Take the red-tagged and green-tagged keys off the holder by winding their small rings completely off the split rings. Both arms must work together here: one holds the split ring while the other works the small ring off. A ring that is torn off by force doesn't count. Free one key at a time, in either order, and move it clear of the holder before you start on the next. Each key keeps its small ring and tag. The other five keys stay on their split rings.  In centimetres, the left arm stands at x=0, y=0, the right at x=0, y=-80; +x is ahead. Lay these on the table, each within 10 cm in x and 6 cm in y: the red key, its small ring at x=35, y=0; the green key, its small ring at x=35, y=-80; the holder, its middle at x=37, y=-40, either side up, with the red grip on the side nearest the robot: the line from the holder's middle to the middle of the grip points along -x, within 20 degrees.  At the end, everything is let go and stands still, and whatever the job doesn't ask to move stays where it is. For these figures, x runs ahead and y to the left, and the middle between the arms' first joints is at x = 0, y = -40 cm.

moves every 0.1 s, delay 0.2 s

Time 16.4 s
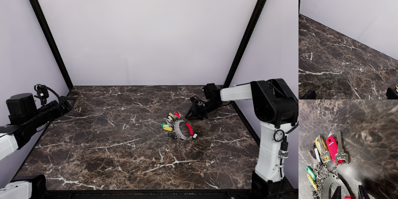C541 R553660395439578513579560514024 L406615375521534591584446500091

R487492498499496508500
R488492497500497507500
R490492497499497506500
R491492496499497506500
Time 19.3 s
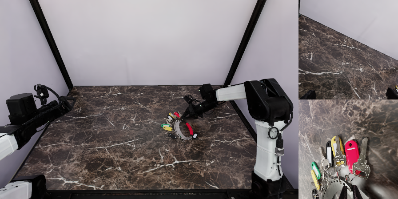C541 R547661395431572507569563535009 L406615375521534591584446500091

hold
hold
hold
hold
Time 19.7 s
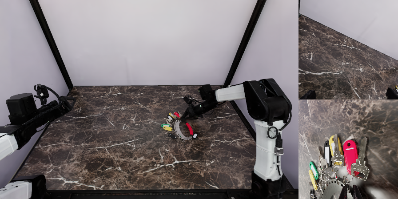C541 R547662395431572507569562536009 L406615375521534591584446500091

hold
R500500499499500500495
R500500499499500500495
R500500499499500500495
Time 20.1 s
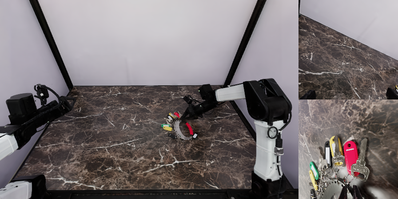C541 R547661396431572507569562537007 L406615375521534591584446500091

hold
hold
hold
hold
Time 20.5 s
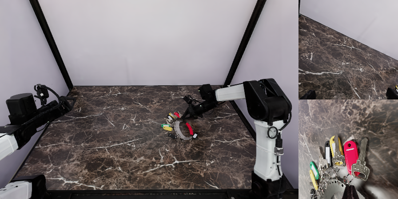C541 R547661395431572507569562536003 L406615375521534591584446500091

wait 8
R500502499501502493499
R499503498502503485499
R500504498502505478499
R504504499502507472499
R511505499502510468499
R517507499501512466499
